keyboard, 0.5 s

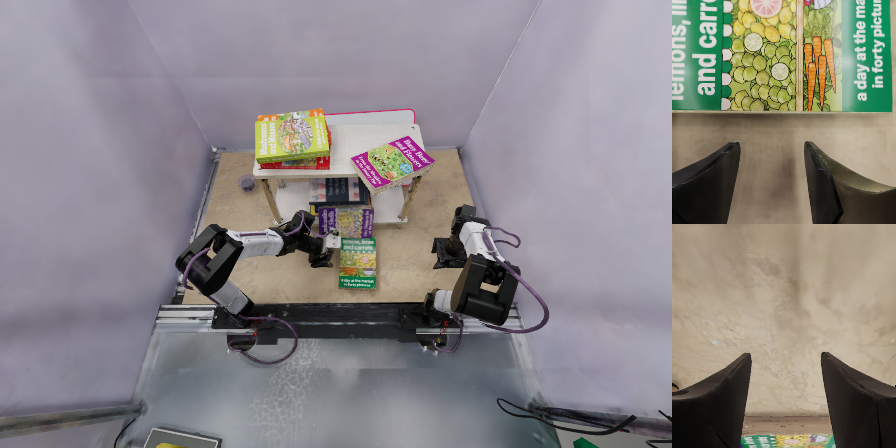R 347 899 363, 11 99 -1, -6 0 -100, 53. L -23 911 375, 80 60 -6, -5 -3 -100, 50. Camera 952, -1 87 49, 100 1 0

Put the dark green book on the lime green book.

L> d2 f9 s1
